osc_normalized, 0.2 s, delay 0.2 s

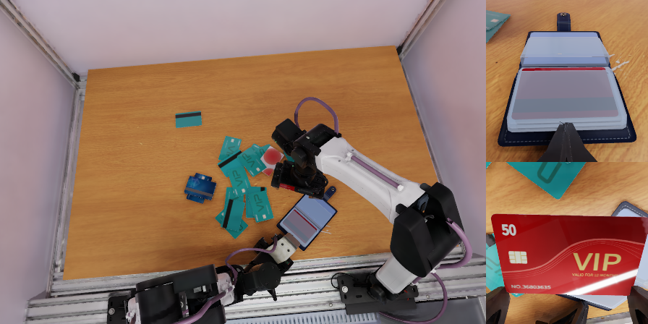R 262 -114 80, -15 7 -99, -35 -94 -1, 84. L 141 -88 16, 57 -70 -42, -77 -63 1, 0. Camera 68 32 864, 34 -1 -94, -9 -100 -2

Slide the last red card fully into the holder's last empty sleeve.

[-0.115, -0.007, -0.003, 0.016, 0.010, -0.132, -0.74, 0.000, 0.000, 0.000, 0.000, 0.000, 0.000, 1.00]
